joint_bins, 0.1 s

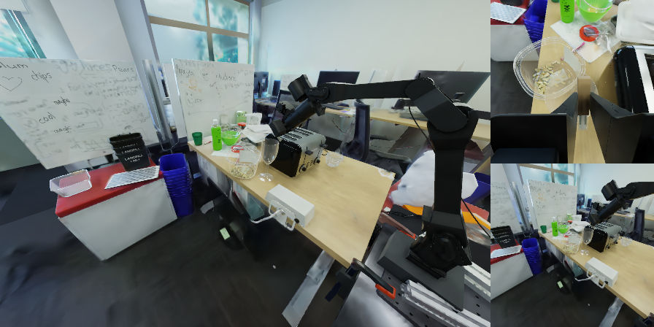R joints 4 115 106 -38 0 -2, 547 36 253, 69 4 -73, 9 -100 3, 9. Camera 140 520 476, 67 -52 -53, -60 -80 2

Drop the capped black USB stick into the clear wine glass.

129 131 131 132 129 130 8
